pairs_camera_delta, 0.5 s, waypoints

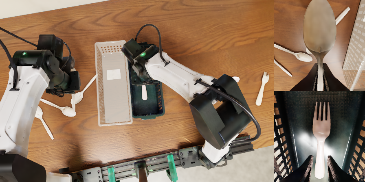R 29 -42 743, -3 20 98, 100 -7 5, 25. L -236 -8 647, -1 23 97, 99 -10 3, 9. Camera 753, 1 -21 -98

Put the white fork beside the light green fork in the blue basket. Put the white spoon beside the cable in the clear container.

R: position x=+4 y=+5 z=-15 rotation rx=-1.6 ry=+1.7 rz=-0.4 grip=-1 | L: position x=+48 y=-12 z=-2 rotation rx=+0.5 ry=-0.4 rz=-4.0 grip=-9
